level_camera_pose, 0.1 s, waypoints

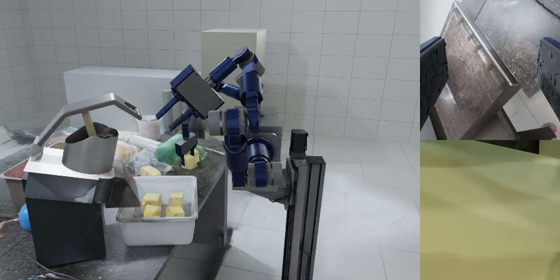R -142 928 2173, 2 95 30, 63 -24 74, 82. L -134 334 1088, -75 66 -7, 60 72 34, 52. Base. Head -24 42. Camera 985, 0 34 94, 100 0 0
R465732793502595530563476574082 L466583522425566493560572534052 B500500500 E500500

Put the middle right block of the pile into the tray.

R465732794502595530562475575073 L466583522425565492559573534052 E502500
